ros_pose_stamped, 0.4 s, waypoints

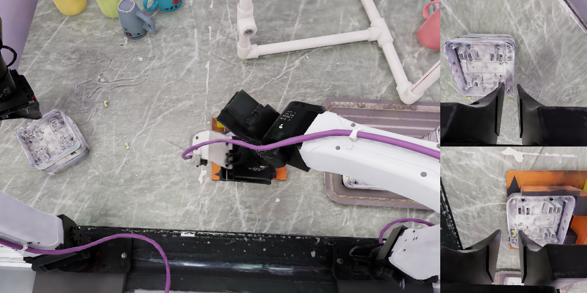R 173 -35 65, 0 35 -94, 100 2 0, 30. L 281 426 110, -18 27 -94, 80 60 2, 21. Camera -2 7 706, 34 3 -94, 3 -100 -2
right_pose: {position: {x: 0.1728, y: -0.0349, z: 0.0650}, orientation: {x: -0.688, y: -0.704, z: -0.125, w: 0.124}}
right_gripper: {position: 0.0302}
left_pose: {position: {x: 0.2811, y: 0.4264, z: 0.1101}, orientation: {x: -0.439, y: -0.883, z: -0.082, w: 0.145}}
left_gripper: {position: 0.0207}

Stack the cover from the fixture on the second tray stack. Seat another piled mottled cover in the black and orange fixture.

right_pose: {position: {x: 0.1725, y: -0.0314, z: 0.0669}, orientation: {x: -0.686, y: -0.704, z: -0.128, w: 0.130}}
left_pose: {position: {x: 0.2777, y: 0.4353, z: 0.1075}, orientation: {x: -0.433, y: -0.881, z: -0.084, w: 0.169}}
left_gripper: {position: 0.0203}
